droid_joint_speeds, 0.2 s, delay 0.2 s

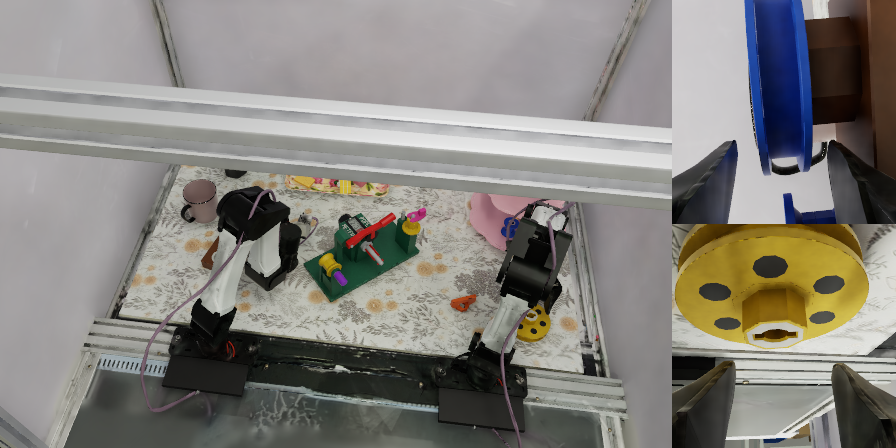R joints -21 93 56 -63 12 -34, 164 -423 65, -22 -13 -97, 25 -97 7, 51. L joints -32 121 23 81 -62 76, 344 293 69, 86 51 -9, -9 -3 -100, 46. Camera -585 -59 1262, 62 8 -78, 13 -99 0

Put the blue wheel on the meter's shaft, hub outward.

[0.00, 0.01, 0.00, 0.00, 0.00, 0.00, 0.40, 0.00, -0.02, 0.00, -0.04, 0.01, 0.00, 0.46]
